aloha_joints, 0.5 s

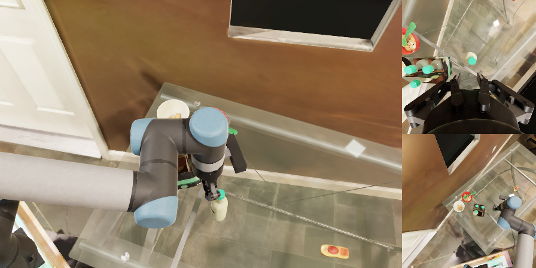R joints -222 -77 97 -109 -90 -16, 508 -278 211, -1 0 -100, -45 -89 0, 44. Camera 229 -559 1083, 37 40 -84, 73 -68 0
[-3.875, -1.343, 1.690, -1.911, -1.573, -0.271, 0.51]

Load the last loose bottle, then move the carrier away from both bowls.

[-3.892, -1.331, 1.677, -1.913, -1.576, -0.287, 0.52]
